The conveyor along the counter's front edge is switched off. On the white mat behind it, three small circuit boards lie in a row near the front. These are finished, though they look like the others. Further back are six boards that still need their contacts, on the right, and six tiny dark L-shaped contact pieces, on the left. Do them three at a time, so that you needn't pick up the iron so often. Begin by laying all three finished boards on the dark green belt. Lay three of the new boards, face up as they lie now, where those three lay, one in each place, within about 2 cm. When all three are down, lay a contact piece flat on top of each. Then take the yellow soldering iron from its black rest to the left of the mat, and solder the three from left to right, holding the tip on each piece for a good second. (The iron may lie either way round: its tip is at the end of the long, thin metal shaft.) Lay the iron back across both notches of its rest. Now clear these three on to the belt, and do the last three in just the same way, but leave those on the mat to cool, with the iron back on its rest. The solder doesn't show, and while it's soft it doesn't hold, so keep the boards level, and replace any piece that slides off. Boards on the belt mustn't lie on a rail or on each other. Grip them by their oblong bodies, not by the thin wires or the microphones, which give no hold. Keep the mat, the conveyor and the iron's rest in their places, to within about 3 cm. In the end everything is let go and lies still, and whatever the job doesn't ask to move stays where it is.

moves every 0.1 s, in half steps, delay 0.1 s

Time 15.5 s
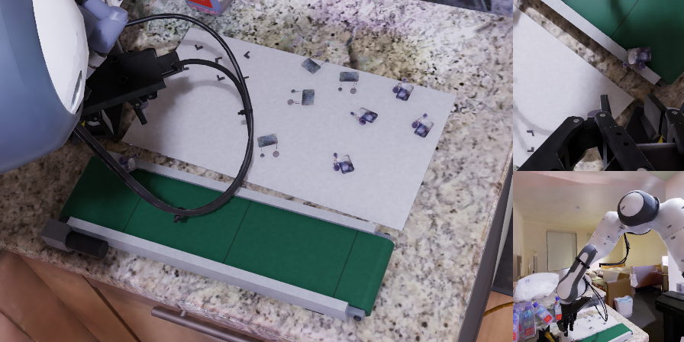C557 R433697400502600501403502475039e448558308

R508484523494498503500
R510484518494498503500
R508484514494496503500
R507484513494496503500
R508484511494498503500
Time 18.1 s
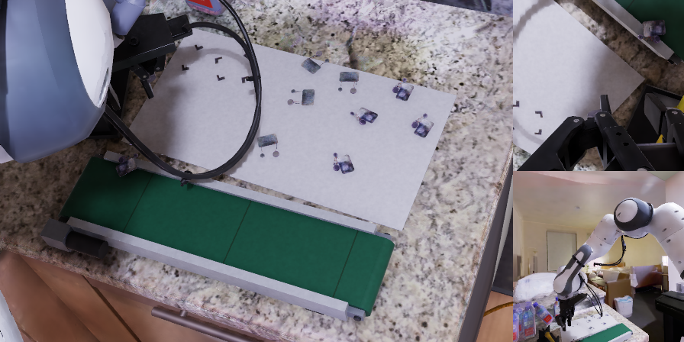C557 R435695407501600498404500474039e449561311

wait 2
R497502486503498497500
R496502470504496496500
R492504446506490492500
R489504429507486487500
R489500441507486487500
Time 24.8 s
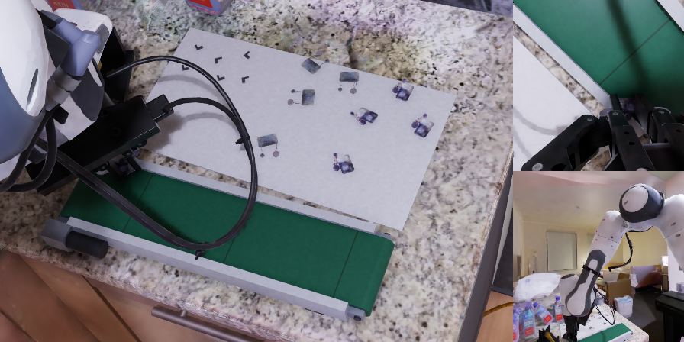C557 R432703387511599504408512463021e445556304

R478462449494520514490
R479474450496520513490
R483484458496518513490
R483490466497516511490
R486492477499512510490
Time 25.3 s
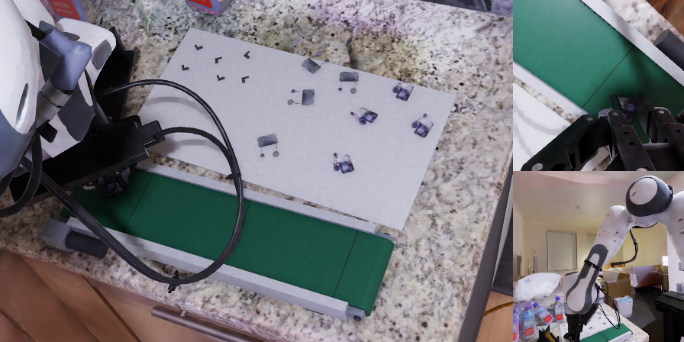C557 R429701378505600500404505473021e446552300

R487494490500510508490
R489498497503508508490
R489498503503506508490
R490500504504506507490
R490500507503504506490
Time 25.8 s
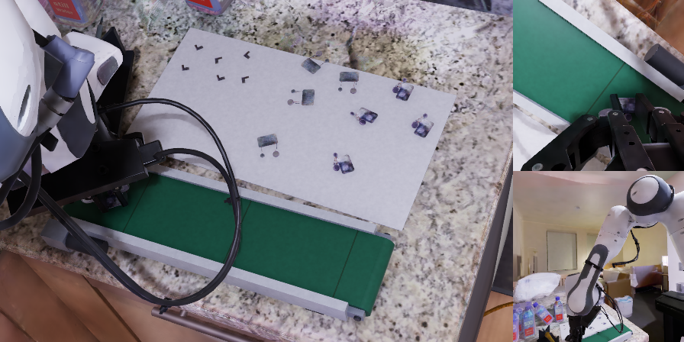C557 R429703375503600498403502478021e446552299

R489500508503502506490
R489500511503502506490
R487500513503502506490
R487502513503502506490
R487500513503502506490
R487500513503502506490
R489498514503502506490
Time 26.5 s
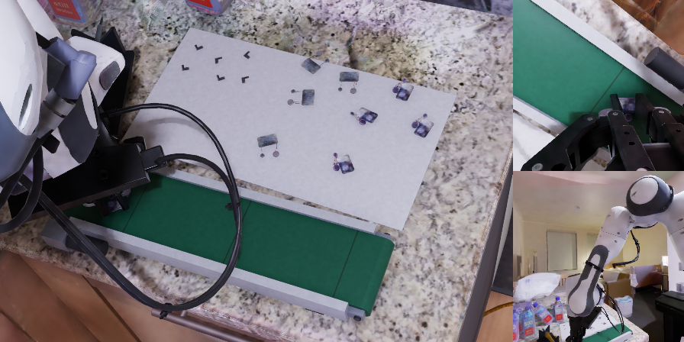C557 R429704374503600498403502478021e446552300

R489498514503502506490
R491498511
R494498508
R496500507
R499500507
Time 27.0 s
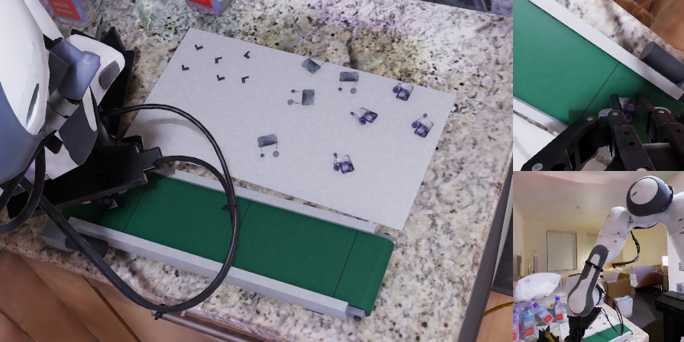C557 R428703375500600499402500480021e447552300

R499500504
hold
hold
hold
hold
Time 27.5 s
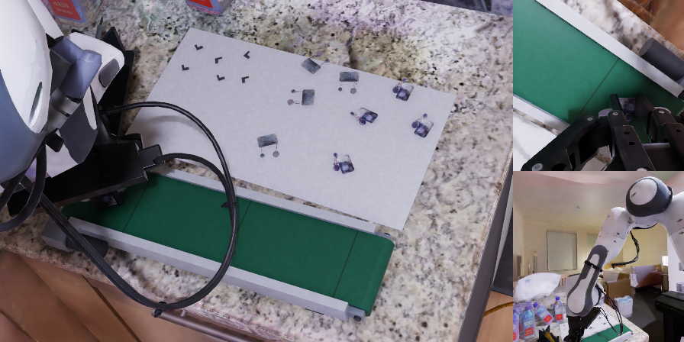C557 R427703376500600499402500479021e447553300

hold
R501500499500500500518
R501500499500500500518
R501498499500500500518
R501498499500500500510
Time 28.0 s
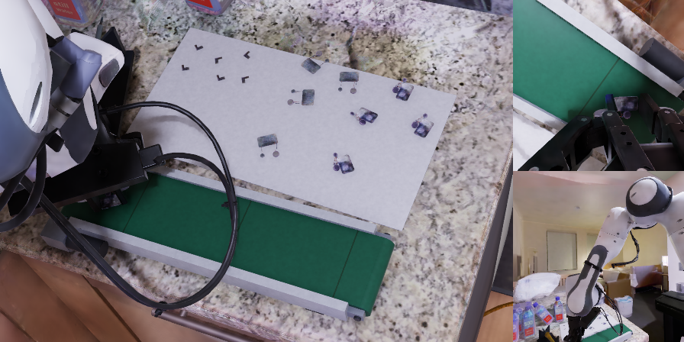C557 R427703376500600499402500479038e447553300

R508482503
R514464506
R541462519500502500500
R565462526
R578470527
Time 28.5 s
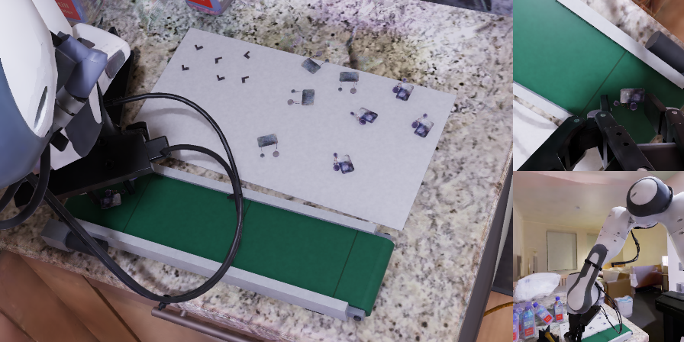C557 R430701379499600500402499479039e448552300

R586478527497504497500
R588486529
R589490533
R589494536
R589500539496502499500
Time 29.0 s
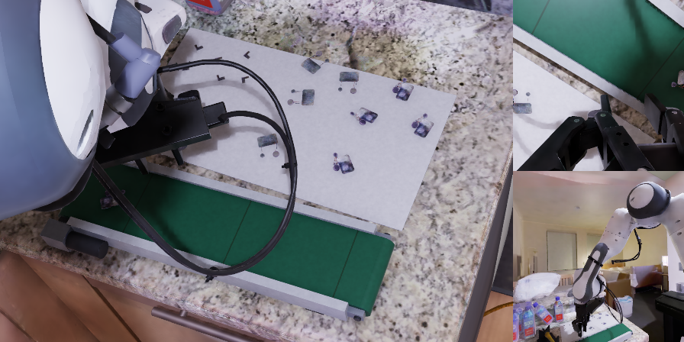C557 R446698385500600501402500481039e453552300

R590502540
R589504541496504499500
R590504543
R583504541
R575520536497502500500
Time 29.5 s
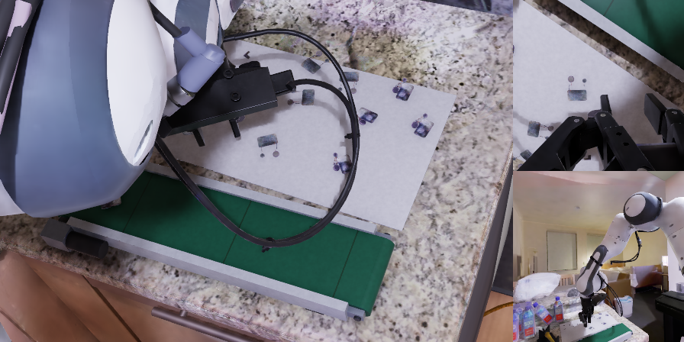C557 R463697392500600501401500483039e458555303

R564532533
R549538524494502500500
R531544517
R517544511
R507540507
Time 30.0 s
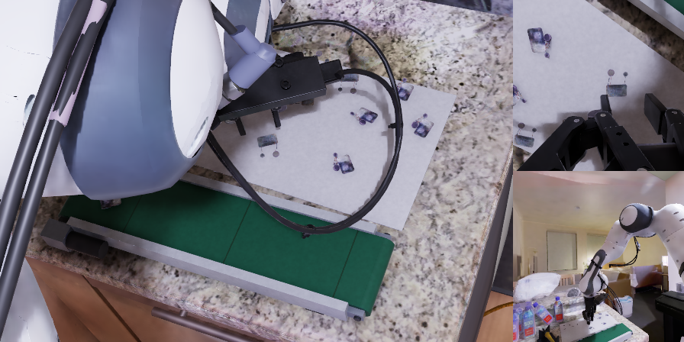C557 R473703397499600500401499484039e463560309

R506532506499502499500
R507526507
R507522507
R507522507
R507516507
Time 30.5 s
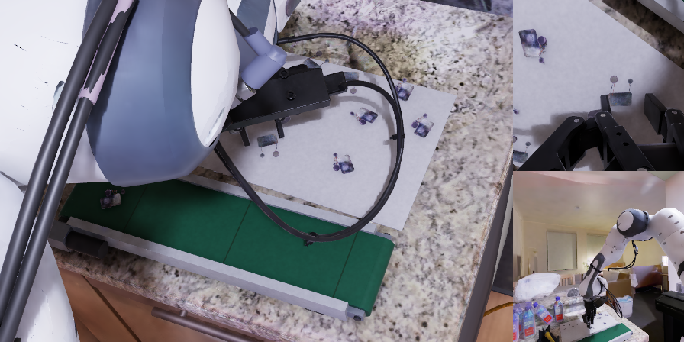C557 R473708397499600498401499484039e463563312

R507514507
R507512507
R507510507
R506510506
R506510506
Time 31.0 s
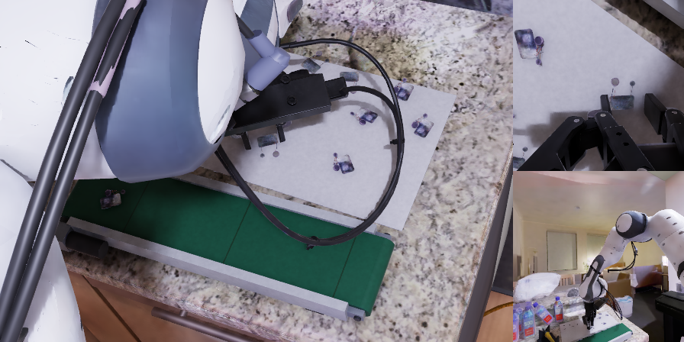C557 R473710397499600498401498484039e464564313

R506508506
R506506506
R507504507
R507504507
R506504506
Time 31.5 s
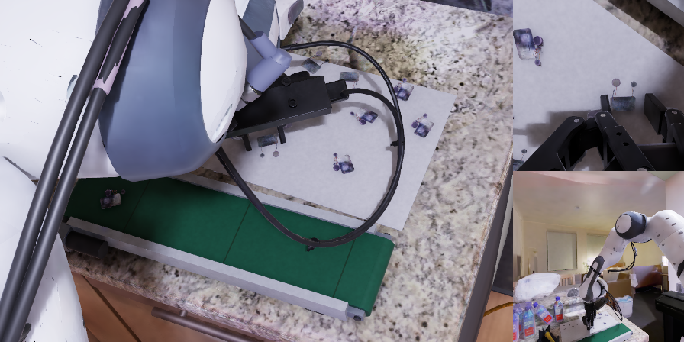C557 R474711397499600499401499485039e464565314

R503502503
hold
hold
hold
hold
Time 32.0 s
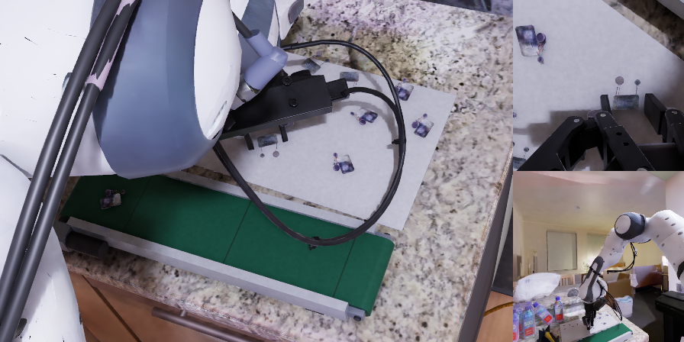C557 R474711398500600499401500484039e463565314

hold
hold
R501500499500500500461
R501500499500500500461
R501498499500500500465
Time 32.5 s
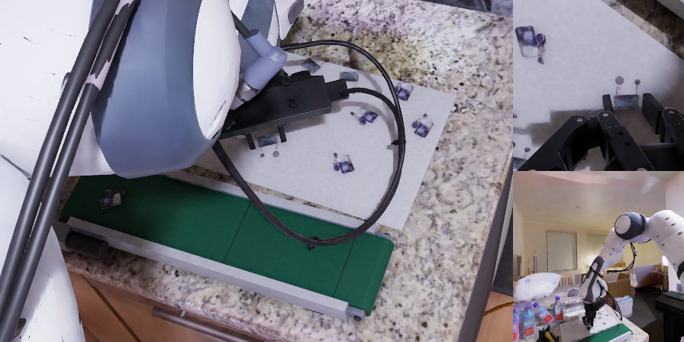C557 R474711398500600499401500485026e463565314

R501498499500500500475
R500498497500500500479
R500498497500500500479
R500480497500502500479
R500462497500506500490
R492432486500520500490
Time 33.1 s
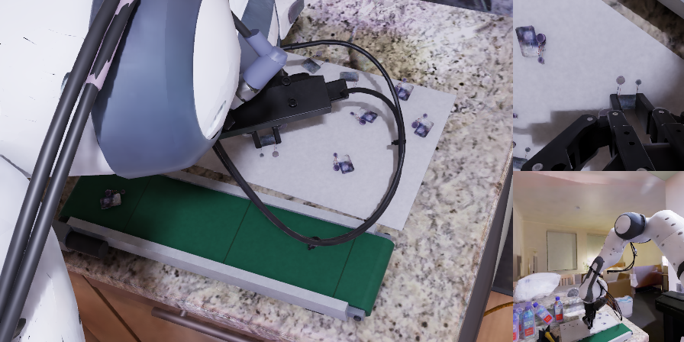C557 R474711398500600500401500486021e463564313

R483404472500532500490
R463414440497538500490
R448434414496538501490
R442458402494534503490
R438476395494534503490
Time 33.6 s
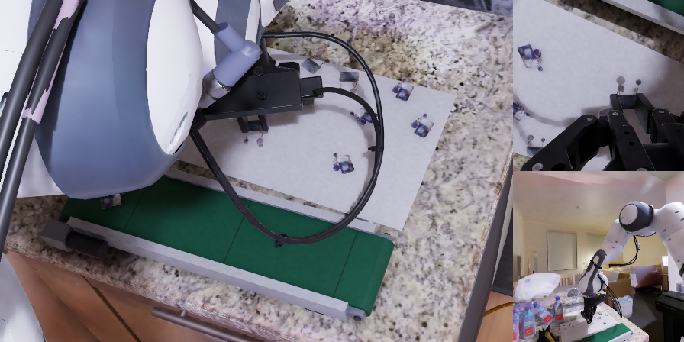C557 R469700394501600501400501506021e459557306

R441484395497536503490
R451486411500532503490
R454488416501530501490
R459486425501528501490
R463486435501524501490
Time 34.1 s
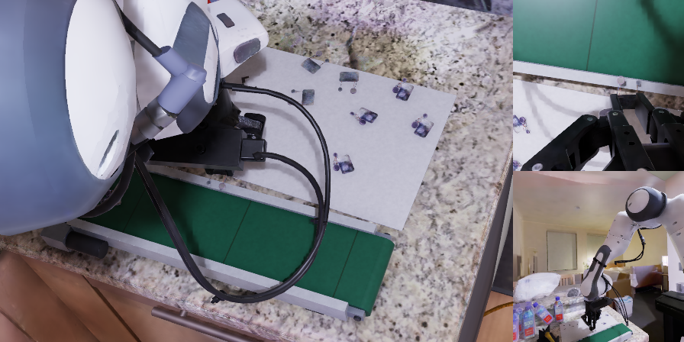C557 R460700380501600499403501525021e455552299

R468492442501522501490
R475496452501520501490
R479500459501516501490
R483500466501512501490
R489502474500510503490
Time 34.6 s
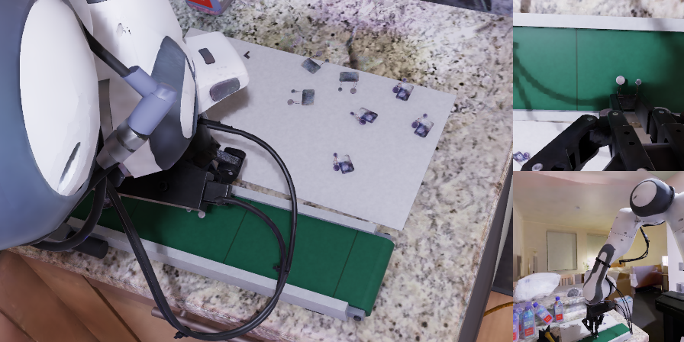C557 R456701373501600499406502535021e453550296

R492504480500508503490
R493504484501508501490
R494506489501506501490
R494506489
R494506491
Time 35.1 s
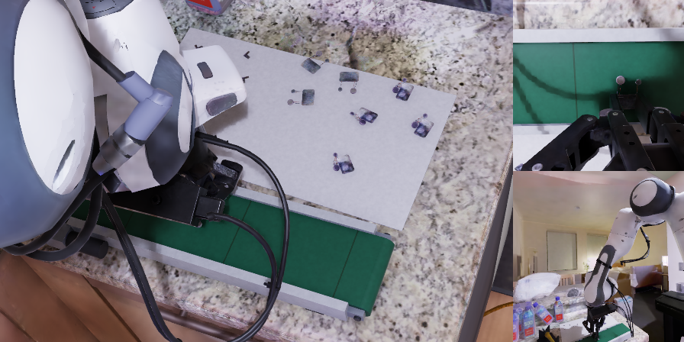C557 R455702371501600499408501538021e453550296

R496508493
R496508493
R496508493
R496506493
R496506493
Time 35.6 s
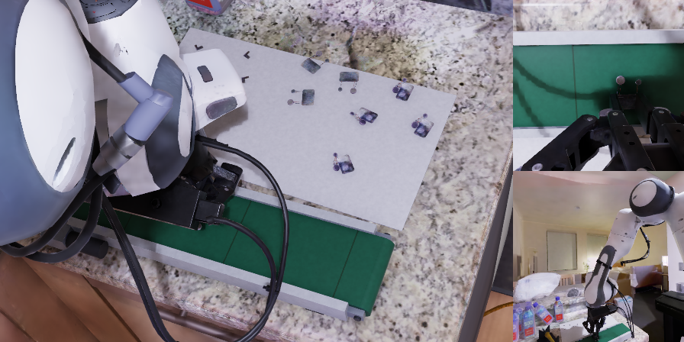C557 R455703371501600499408501538021e453550296

R496504493
R496504496
R497502497
hold
hold
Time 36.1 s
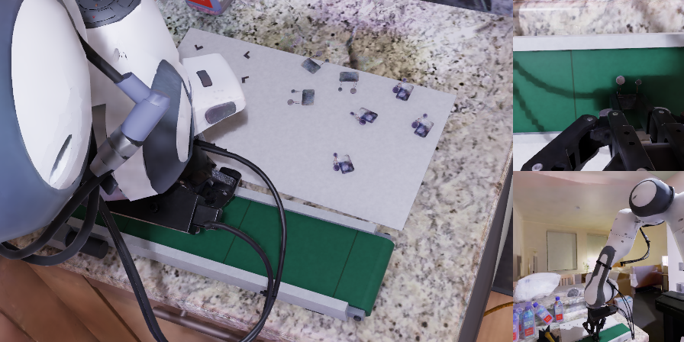C557 R455704370501600499408501540021e452550296

hold
hold
R500500500501498501518
R500500500501498501518
R500498500500498500518
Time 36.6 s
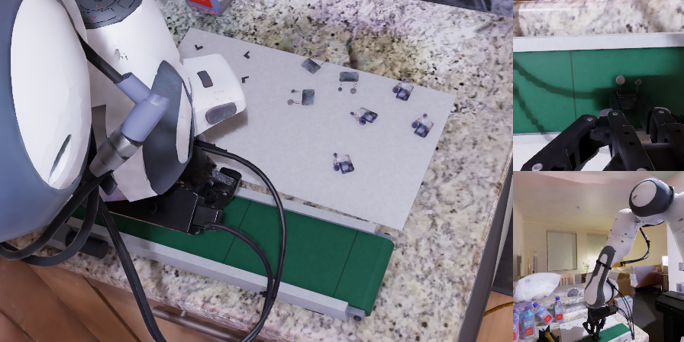C557 R455704370500600500408500540029e452550296

R501498499500498500510
R507480501500504500500
R511464503500510500500
R540460514500524500500
R564458521499536501500
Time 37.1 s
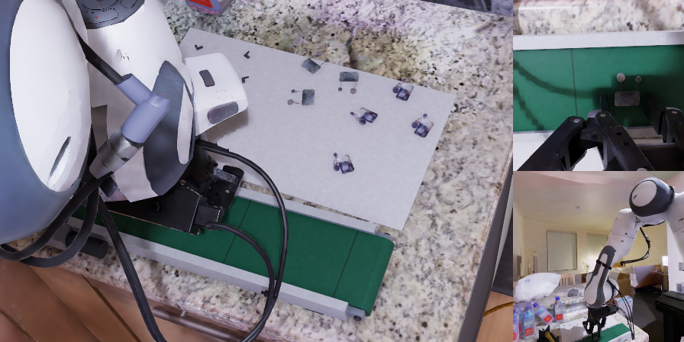C557 R456703371500600500409500541039e453550296

R559466517497534500500
R568476520494538500500
R571484523494542500500
R555490519494536500500
R564494524496540501500
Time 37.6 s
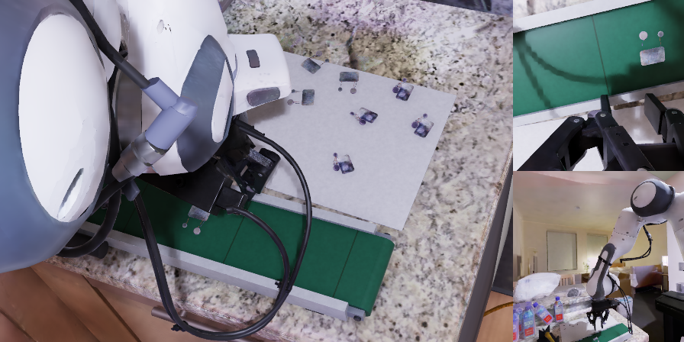C557 R468698375501600502419499558039e455549295

R571500529494544503500
R558502524493536501500
R566504530493540501500
R572504533493544501500
R558504527493536501500
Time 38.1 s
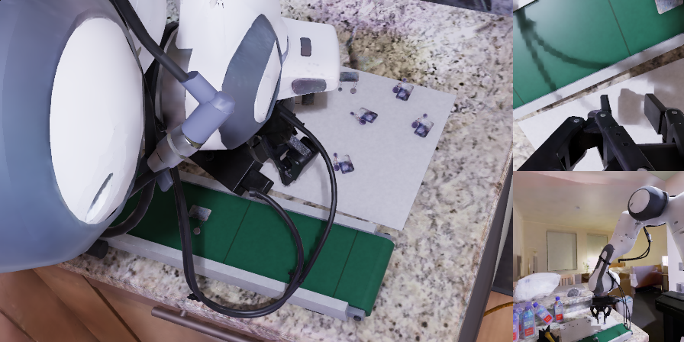C557 R481698379500600502435499576039e458551298

R566504530493538501500
R572506533494544503500
R558504527494536503500
R556522526494538503500
R548536523494538503500
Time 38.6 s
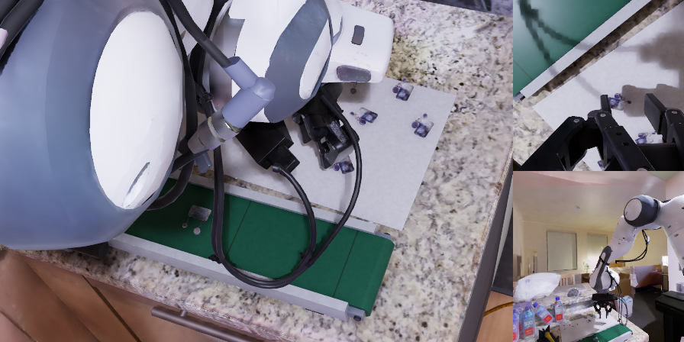C557 R493698384500600502452499588039e461554302

R538538519493534501500
R525544514493532501500
R516544513496528501500
R507542510496526501500
R506530511497520500500
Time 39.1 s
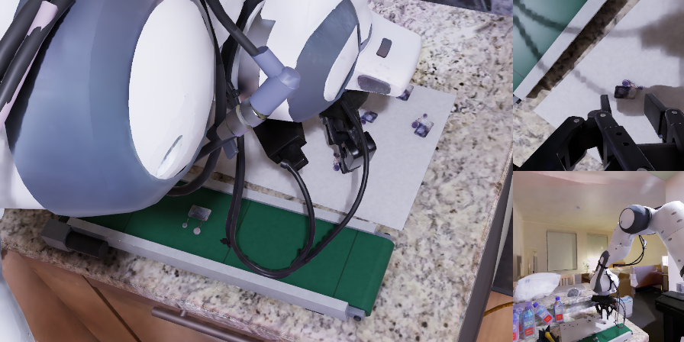C557 R497705385500600500467500595039e463559308

R506526511499516501500
R504522513500514500500
R503520511500512500500
R501518510500510500500
R501516510500508500500
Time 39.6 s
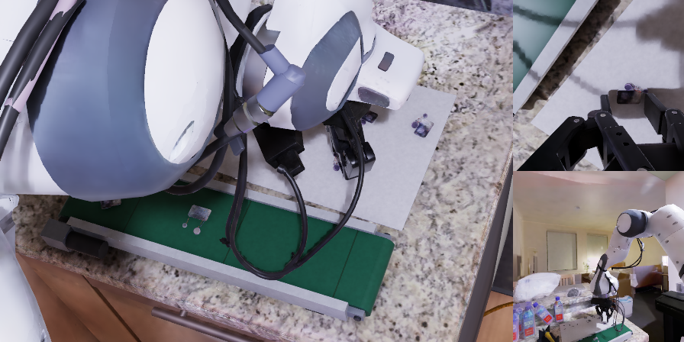C557 R498709385500600499472501596039e463561310

R500514511500508500500
R500512511500506500500
R499512510500506500500
R499512510499506501500
R497512511499506501500
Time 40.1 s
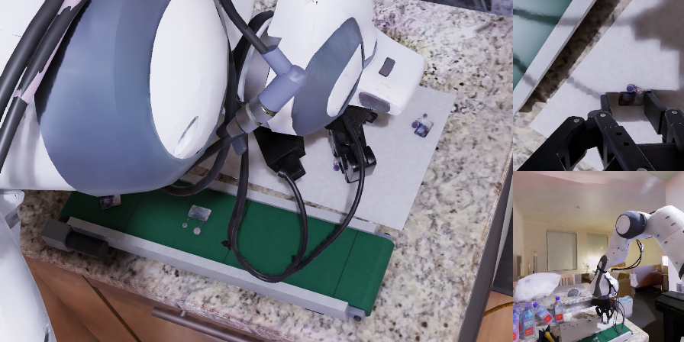C557 R498711385500600499473501596039e463562311

R497512511499506501500
R497510511500506500500
R496508510500506500500
R496506510500506500500
R496506510499506501500
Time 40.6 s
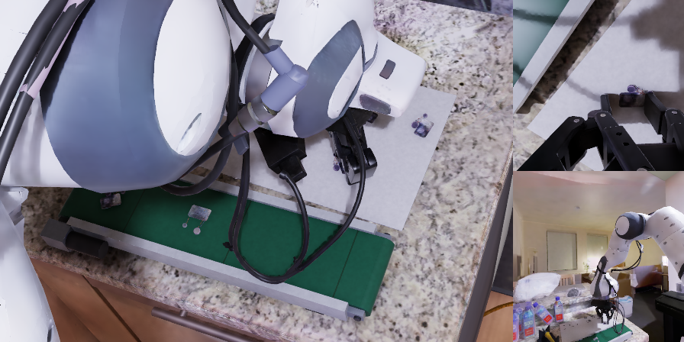C557 R499711385500600499473501596039e463563312

R496504510499506501500
R494504508
R496504504
R497504500
R500502497
